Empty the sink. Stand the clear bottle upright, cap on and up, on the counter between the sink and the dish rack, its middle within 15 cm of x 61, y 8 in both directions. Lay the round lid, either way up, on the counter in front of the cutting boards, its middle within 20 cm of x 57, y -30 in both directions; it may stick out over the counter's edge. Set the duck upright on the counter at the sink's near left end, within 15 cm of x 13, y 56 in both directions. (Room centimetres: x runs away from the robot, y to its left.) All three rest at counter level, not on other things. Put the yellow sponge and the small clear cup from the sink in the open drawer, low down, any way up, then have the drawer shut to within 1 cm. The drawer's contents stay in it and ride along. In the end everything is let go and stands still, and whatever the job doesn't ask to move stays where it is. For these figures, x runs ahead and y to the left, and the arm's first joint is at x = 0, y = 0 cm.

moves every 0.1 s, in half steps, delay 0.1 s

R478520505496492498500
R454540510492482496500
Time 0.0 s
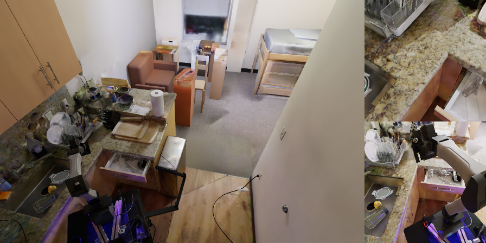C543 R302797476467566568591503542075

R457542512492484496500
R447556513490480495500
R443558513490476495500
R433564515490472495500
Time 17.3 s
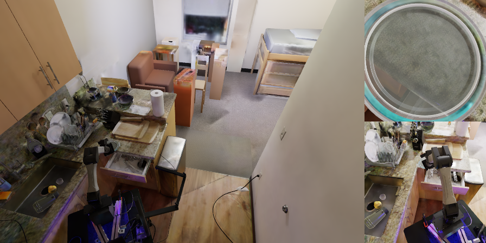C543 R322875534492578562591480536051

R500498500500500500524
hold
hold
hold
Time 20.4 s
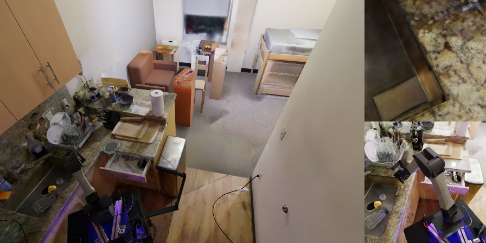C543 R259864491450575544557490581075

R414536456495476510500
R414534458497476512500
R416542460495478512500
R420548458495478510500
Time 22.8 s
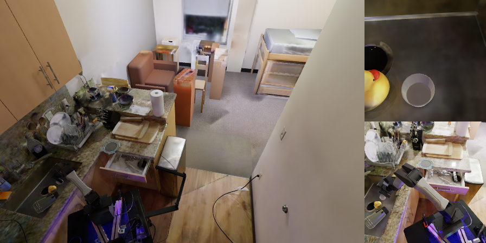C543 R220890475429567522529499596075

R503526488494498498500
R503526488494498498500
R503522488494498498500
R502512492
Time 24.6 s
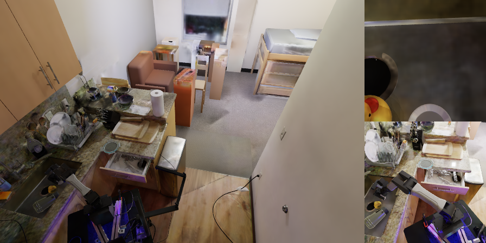C543 R204901475430569517525501597075

R502546502497506486500
R502538502497504488500
R506532502497504490500
R506530502497504490500
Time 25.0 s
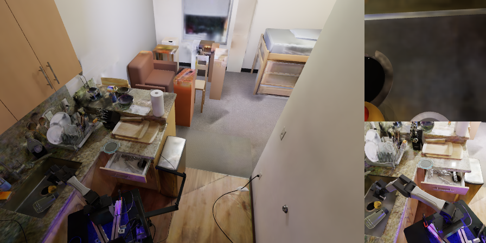C543 R201907476432571517525502597075

R508528502499504490500
R506528502500504492500
R504530500500504492500
R504530500500502492500
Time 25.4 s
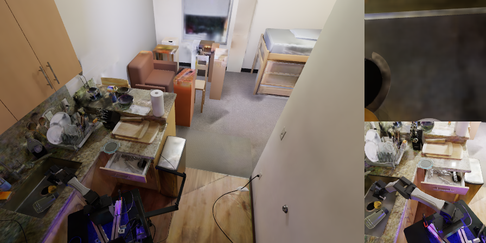C543 R199909477432572517526502597075

R508524502500502492500
R514520499497504490500
R516516499499504490500
R514514501500504492500
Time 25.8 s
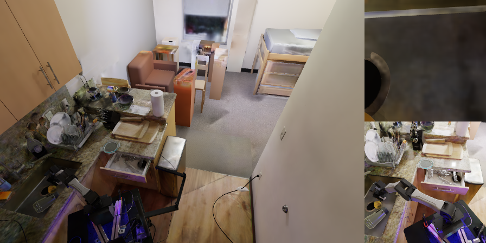C543 R198910477433572516525502597075

R514514501500504494500
R514514501500502494500
R512512501500502494493
R510512499500502496493
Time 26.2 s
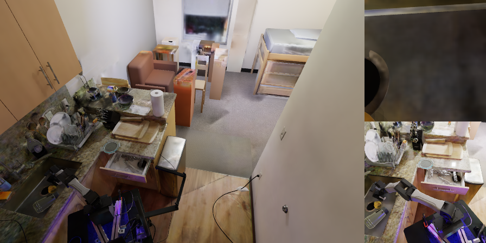C543 R199911477434573517526502596072

R508510500500502498487
R504504502500500500487
R502502500500500500487
R502502498500500500487
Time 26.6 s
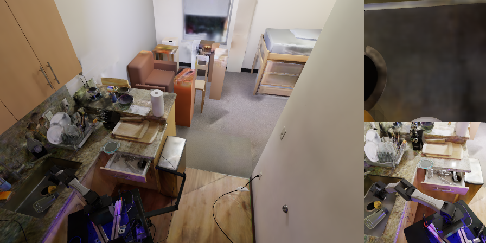C543 R200912477435574517527501596054

R500502498500500500493
R502502500500500500487
R502502498500500498493
R502502498500500498493
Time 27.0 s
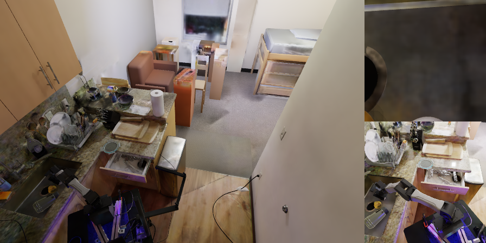C543 R200912477435574517527501596052

R504502498500500498493
R504502500
R504502500
R504502498
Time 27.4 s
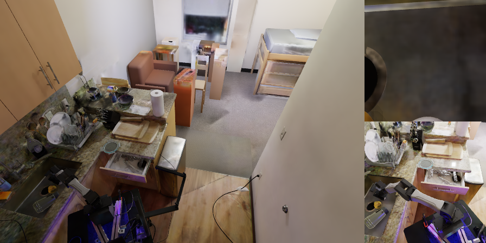C543 R200912477435574517527501596052

R504502498
R504502500
R504502500
R504502500
R504502498
R504502498
R504502500
R504502500
R504502500
R496484504500500502490
R488466509502500504490
R489432521504504506490
R488398533506508508490
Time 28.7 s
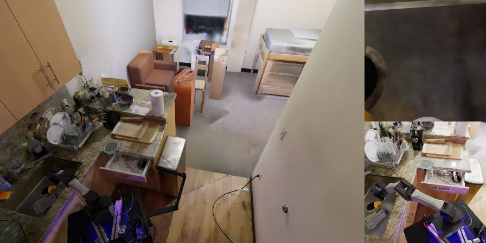C543 R200912477435574517527501596052

R511364550505518510490
R491366553509514518490
R500342574511522521490
R478364575513518525490
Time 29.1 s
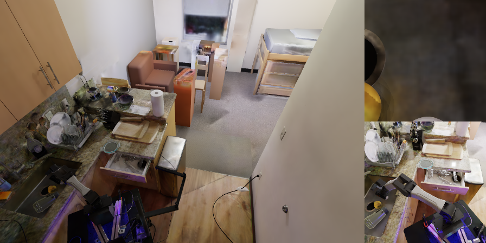C543 R208905476443580518533502594052

R501370568511520523490
R515374565511524521490
R531378558509526518490
R526374569511526521490
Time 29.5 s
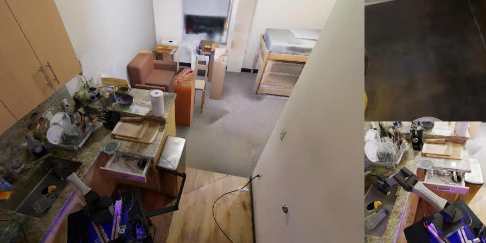C543 R217895481447581524543501590052

R532362576515530523490
R548358578515534523490
R548366574515534523490
R538376574517530525490
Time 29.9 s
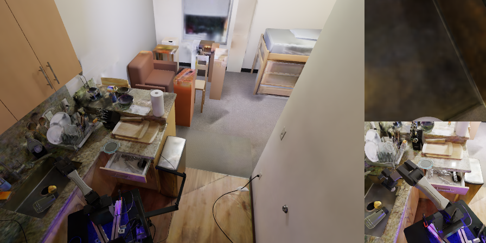C543 R231885485454583531556500583052

R532386570519528525490
R533398564517526523490
R537404560517526523490
R537404564517526523490
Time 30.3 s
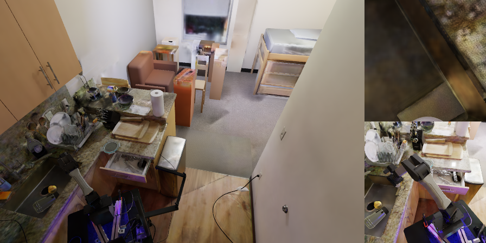C543 R244877490460583538567499574052

R541408566519526523490
R559418565517528517490
R577434564515530513490
R571442562515530515490
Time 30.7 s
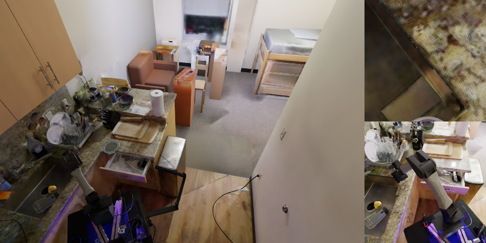C543 R256871493463582544576500565052

R559440559517526517490
R549434560521524519490
R547432566523524521490
R550434570525526521490
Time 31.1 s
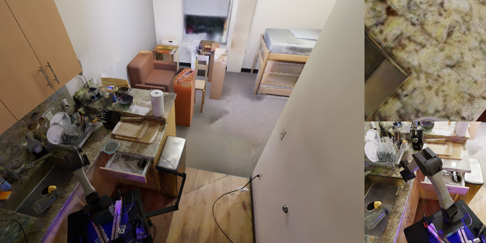C543 R272872495473584547585498553052

R552438571525526521490
R554444569525526519490
R554450569525524519490
R554452569527524517490
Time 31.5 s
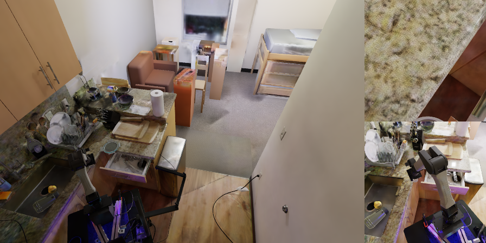C543 R286872497480584551591498541052

R554454569527524517490
R556456571529524517490
R556458573529524517490
R558462573529524515490
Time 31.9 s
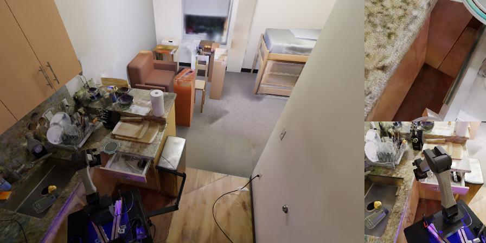C543 R300875499487584553596497528052

R560464575529524515490
R560466575531524512490
R562474573529524513490
R564480571529524511490
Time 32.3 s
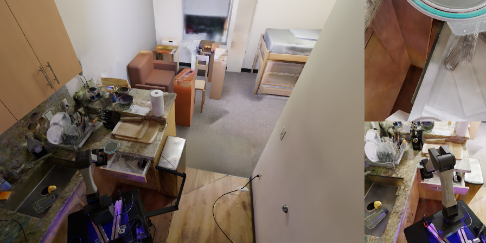C543 R313877501494583556599497515052

R566488569526524509490
R567500565524524509490
R569510559522522507490
R571512554522522507490
